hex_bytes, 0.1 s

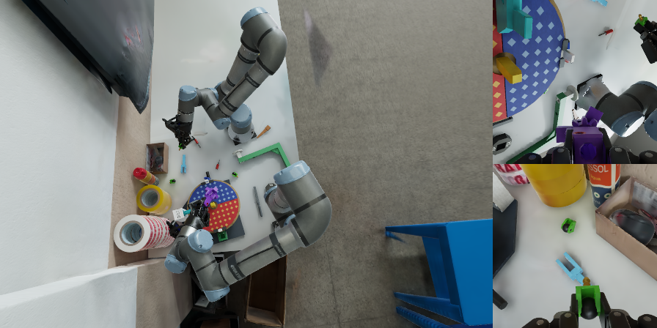R -332 1295 453, -23 81 -54, -78 18 60, 22. L -180 1147 142, 21 61 76, -41 -65 63, 27. Camera 1429, 0 96 26, 100 0 0

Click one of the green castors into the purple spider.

8347CC7F181B80F7E6FFF80F7FE8137D17F57DCFFA
